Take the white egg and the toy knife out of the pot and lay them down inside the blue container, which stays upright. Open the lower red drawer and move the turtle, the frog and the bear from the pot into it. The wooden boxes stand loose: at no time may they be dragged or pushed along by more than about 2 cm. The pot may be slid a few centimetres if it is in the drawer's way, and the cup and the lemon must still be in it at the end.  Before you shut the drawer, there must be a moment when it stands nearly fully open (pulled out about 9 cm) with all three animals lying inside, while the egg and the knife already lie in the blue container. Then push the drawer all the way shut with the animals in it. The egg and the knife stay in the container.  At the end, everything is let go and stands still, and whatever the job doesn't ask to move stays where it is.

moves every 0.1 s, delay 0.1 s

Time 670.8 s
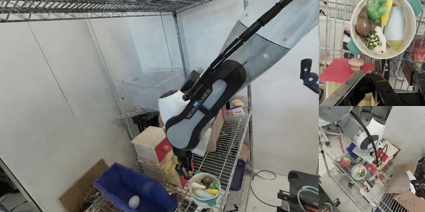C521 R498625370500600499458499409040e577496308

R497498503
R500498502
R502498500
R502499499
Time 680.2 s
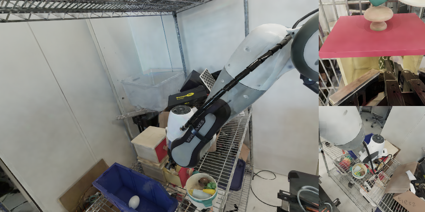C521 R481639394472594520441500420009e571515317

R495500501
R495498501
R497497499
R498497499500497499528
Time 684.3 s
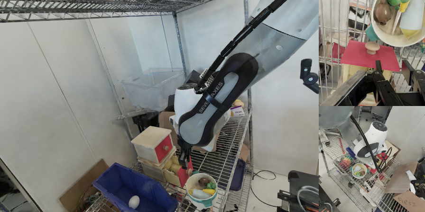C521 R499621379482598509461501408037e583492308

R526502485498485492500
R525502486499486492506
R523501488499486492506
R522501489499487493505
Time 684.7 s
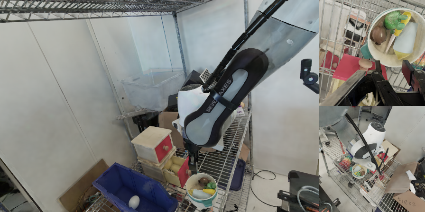C521 R506623372489599504473501404041e585489307

R519501492499488494500
R517500494499490495500
R514499497499491495500
R512499498500492496500
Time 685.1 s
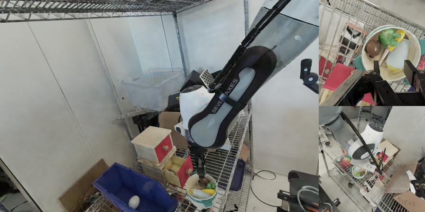C521 R512625368494600501483500401043e586488306

R510499500500493496500
R509499500500493497500
R509499500500493497500
R508498501500494497500
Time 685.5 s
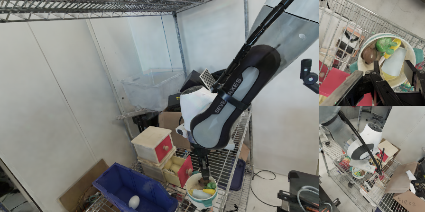C521 R514625365498600499488499401043e587487306

R506498503501495498500
R503497505501496498500
R502497506501497499500
R501497507501497499500
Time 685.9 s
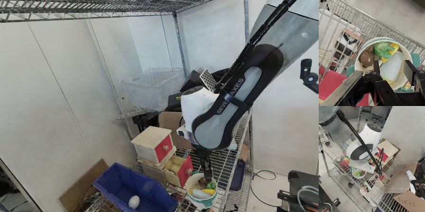C521 R516625364499600499491499400043e587486305

R501497507
R501497508
R500497507
R499498506
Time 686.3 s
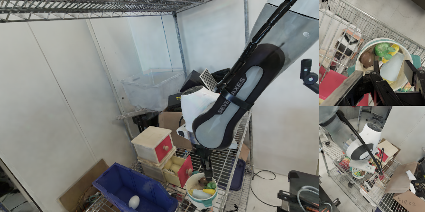C521 R517625365500600499492499400043e588486305

R498499504
R497500503
R497501501
R498502501
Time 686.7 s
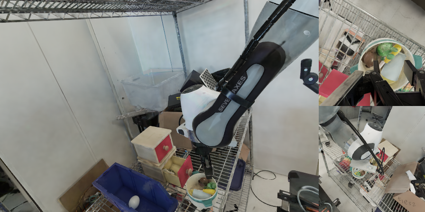C521 R517624366500600500493500400043e588486306

R498502501
R499503501
R499503501
R499503500
R499502500
hold
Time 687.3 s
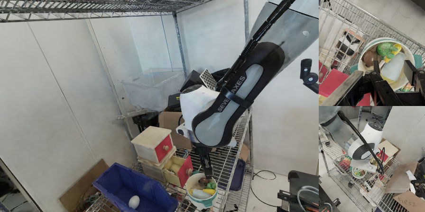C521 R517624366500600500493500400043e588486306

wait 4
R500512499500501500500
R500524499500502500500
R500532498500503500500
R499535500501504501500
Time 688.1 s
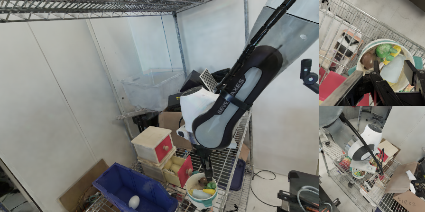C521 R517627365501600498493498400043e587488307

R498527503502504501500
R497522504503503501500
R496517504503503501500
R495513504503502501500
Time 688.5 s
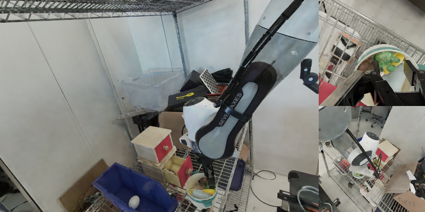C521 R518636364501600497492497400043e585492310

R496512504503502501500
R496511504503502501500
R497511504503503501500
R497511503503503502500
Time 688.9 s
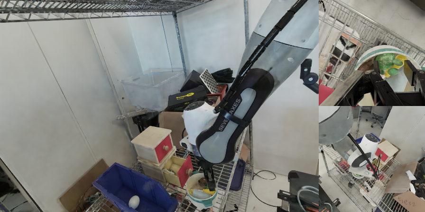C521 R517639364501600497492497400043e584494312

R498511503503502502500
R498510502503502501500
R498508502503502501500
R498508502503502501500
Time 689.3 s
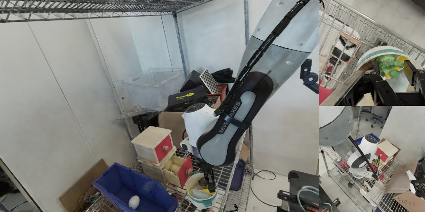C521 R517641364501600498492498400043e583495312

R499508502502502501500
R498508502502502501500
R498508502502502501460
R499508502502502501460
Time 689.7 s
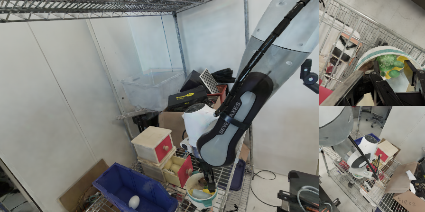C521 R517641364501600498492498400042e583495312

R499508502502502501460
R501509502502502501469
R502510503502502501479
R502510503502502501482
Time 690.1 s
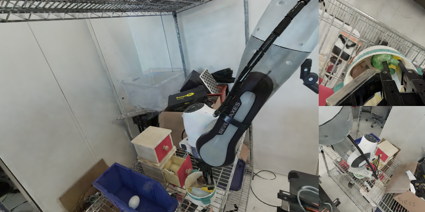C521 R516640364501600498491499400017e583495312

R502510502501502501484
R503510502501501501484
R503510502501501501485
R503510502
R503510502
R503510502
R502510502
R503510502
R503510502
R502510502
R502510502
R502510502
R503510502
R503510502
R502510502
R503498500
R503486499
R503469498501505501490
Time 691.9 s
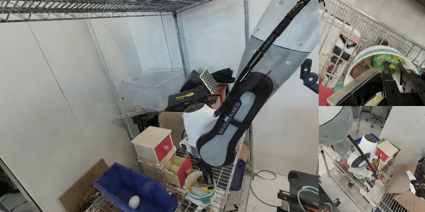C521 R516640365500600499491499400015e583494311

R504452497501508500490
R505432496501513500490
R507418492500517500490
R499421499500519503490
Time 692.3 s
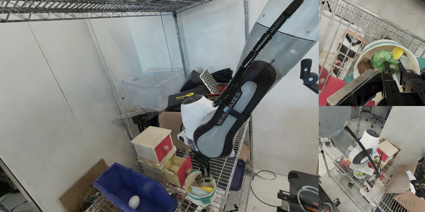C521 R515630367500600501484501401015e585490308

R492430507501521506490
R484454516501518508490
R479476523502516509490
R475491529502514510490
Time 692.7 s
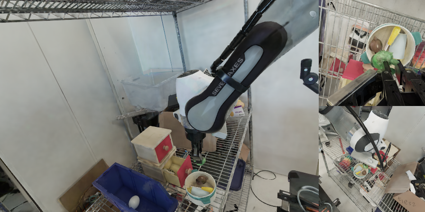C521 R511611372494600505468503405015e589483302

R479498525501511509490
R475502529502511510490
R471502532503511511490
R467500537504512512490
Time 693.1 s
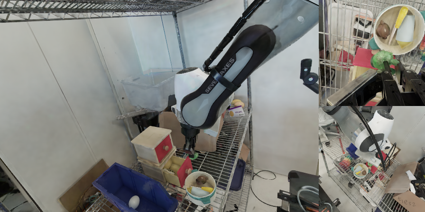C521 R505610380487599509458503409015e588485305

R473500530502510510490
R472502531503510511490
R470504533503511512490
R468506536504512512490
